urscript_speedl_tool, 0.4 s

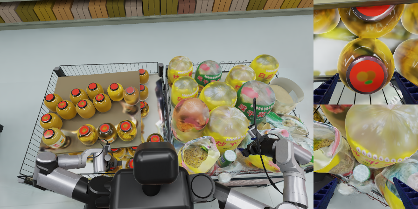R 470 1004 360, -28 84 47, 85 -1 53, 103. L -334 1275 318, -1 98 20, 100 0 6, 102. Camera 1408, -2 85 53, 100 2 0

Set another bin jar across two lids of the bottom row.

speedl(in_tool([0.000, 0.000, 0.000, 0.00, 0.00, 0.00]), a=5) # right
rq_move(0) # right
speedl(in_tool([-0.001, -0.001, 0.000, 0.00, 0.00, 0.00]), a=5) # left
rq_move(142) # left
